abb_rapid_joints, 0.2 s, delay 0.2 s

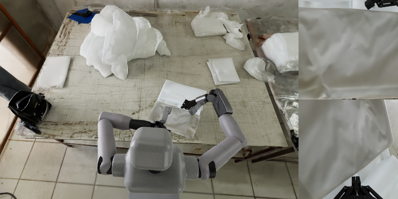R joints 60 53 -68 -66 10 -48 66, 476 -207 121, 4 66 -75, 61 58 54, 0. L joints -68 17 92 -117 -139 8 79, 285 -81 111, 25 -25 -93, -34 -93 16, 0. Camera -103 11 1253, 49 3 -87, 4 -100 -1
T_ROB_R: MoveAbsJ [60.3,53.1,-68.2,-66.2,9.6,-48.2,66.1], vmax, fine, tool0;
T_ROB_R: g_MoveTo 0.0;
T_ROB_L: MoveAbsJ [-68.2,17.0,92.2,-117.0,-138.6,7.6,79.1], vmax, fine, tool0;
T_ROB_L: g_MoveTo 0.0;

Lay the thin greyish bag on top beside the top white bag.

T_ROB_R: MoveAbsJ [58.7,52.0,-68.6,-64.8,7.9,-49.9,64.2], vmax, fine, tool0;
T_ROB_L: MoveAbsJ [-67.3,16.7,93.7,-115.5,-135.7,7.2,77.3], vmax, fine, tool0;
